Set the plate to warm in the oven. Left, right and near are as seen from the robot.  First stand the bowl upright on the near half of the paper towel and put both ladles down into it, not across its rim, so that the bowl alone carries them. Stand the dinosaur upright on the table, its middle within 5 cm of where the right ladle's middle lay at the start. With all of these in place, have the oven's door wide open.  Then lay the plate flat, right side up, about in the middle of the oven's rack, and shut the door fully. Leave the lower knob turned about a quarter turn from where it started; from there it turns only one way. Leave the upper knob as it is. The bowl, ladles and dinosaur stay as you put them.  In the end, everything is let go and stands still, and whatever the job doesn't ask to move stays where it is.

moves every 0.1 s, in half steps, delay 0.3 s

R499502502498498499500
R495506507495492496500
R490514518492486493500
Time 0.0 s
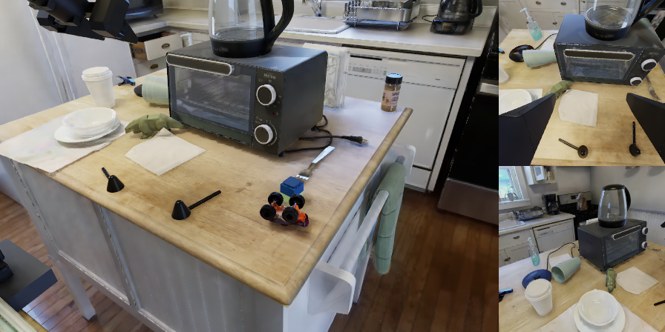C532 R437528409540565565586499448086

R482520526488478487500
R478528533484470484500
R472536537479464480500
R466542541478460477500
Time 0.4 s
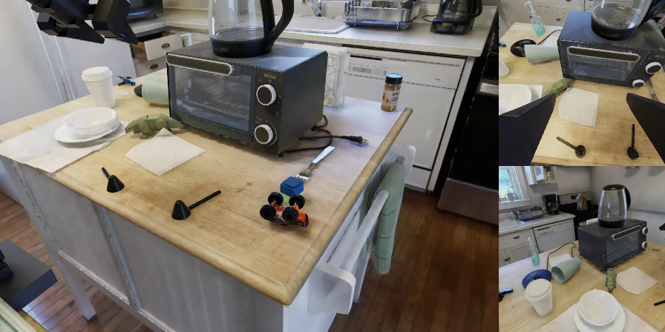C532 R435531412537566565590493457086

R459546543477454475500
R455550544476448472500
R451554544475444470500
R444558544475442470500
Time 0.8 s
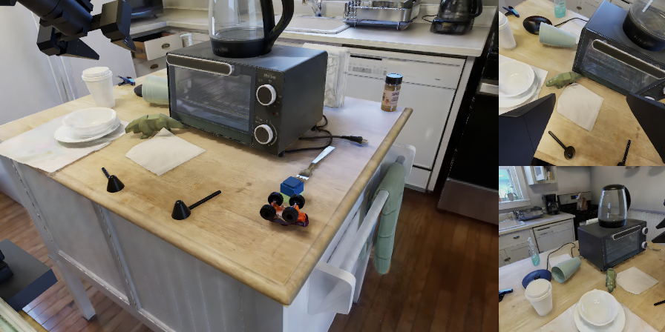C532 R428539420528571565596474487086

R440560543477440469500
R435562539477438469500
R433560534479436469500
R433560527481438470500
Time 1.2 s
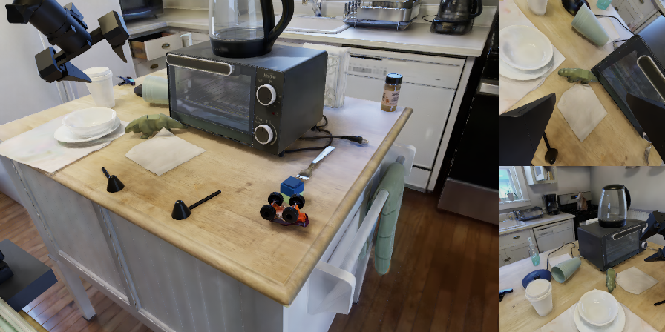C532 R419549427519576562587459525086

R434560524483440471500
R435558517485442471500
R438554514486444474500
R444548510487448476500
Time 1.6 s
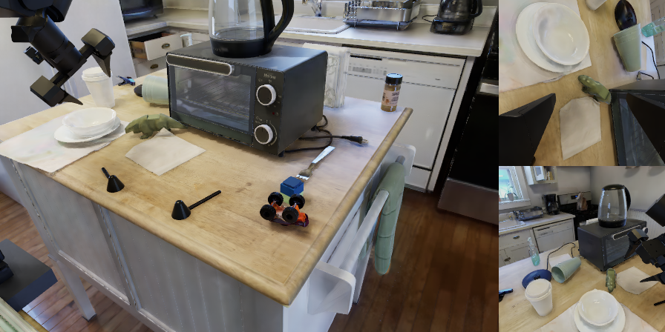C532 R405561434508582557557450565086

R451542506490454480500
R458536504493462483500
R465530503495468485500
R475522500495476490500
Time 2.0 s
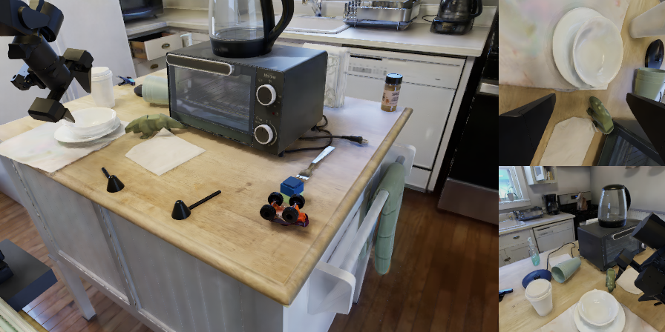C532 R393572436501586551519450585086

R485512499498486495500
R496504501
hold
hold
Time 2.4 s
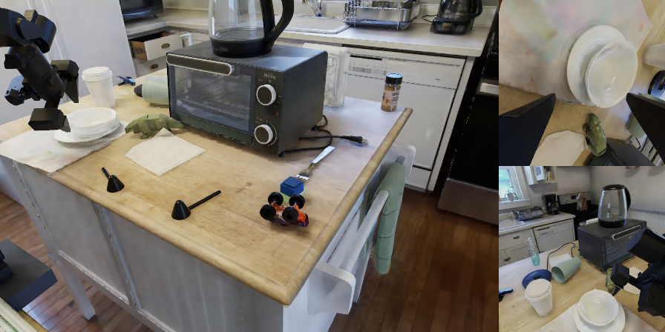C532 R387577436498588547496453588086

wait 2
R501506504500500500460
R500510506500500500460
R499514510500500500460
R499518510500500500472
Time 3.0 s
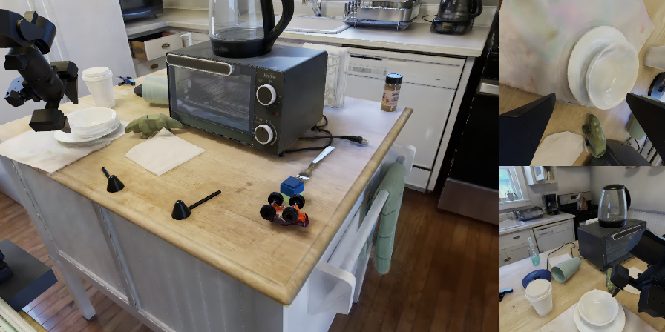C532 R386578437498588547496453588071

R500520511500500500493
R500518511
R499520510
R500520513
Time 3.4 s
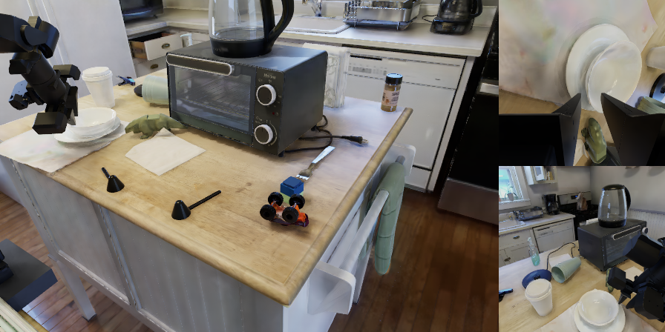C532 R386580438498588547496453588022

R500524513
R500524513
R499514508
R498510506
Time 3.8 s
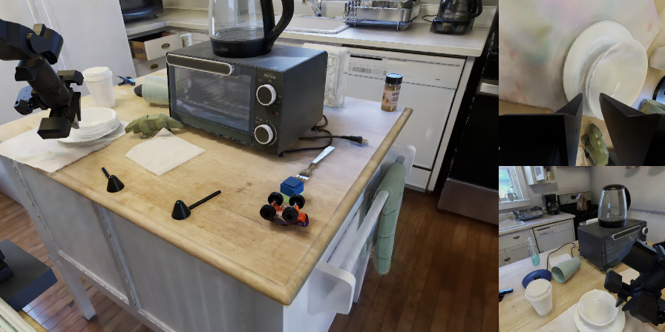C532 R386584441498588547496453588020

R500512506
R500512506
R500510506
R499506504500500500479
